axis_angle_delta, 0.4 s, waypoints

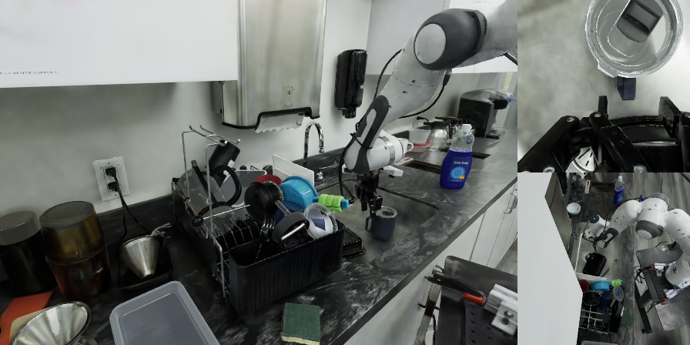R 438 -437 116, -12 -12 -99, -74 67 0, 53. Camera 244 552 622, 55 -76 -35, -81 -58 -1

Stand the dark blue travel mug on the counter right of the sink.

position: -0.5 -0.6 -4.2; rotation: -0.45 0.31 0.84 1.1; gripper: 5.2
